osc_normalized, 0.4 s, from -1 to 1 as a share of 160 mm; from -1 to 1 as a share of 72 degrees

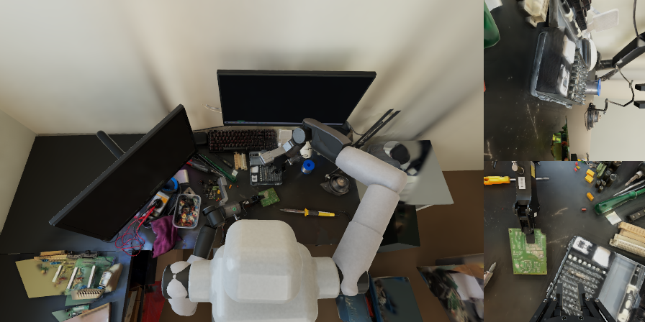R 438 -89 143, -18 39 -90, 91 41 0, 18. L 335 -46 51, 38 -84 -39, 17 -36 92, 4. Camera 13 50 1192, 41 0 -91, -2 -100 -1

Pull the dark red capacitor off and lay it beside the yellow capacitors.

[0.000, 0.000, 0.000, 0.000, 0.000, 0.000, 0.48, 0.002, -0.001, -0.023, 0.000, 0.000, 0.000, 1.00]
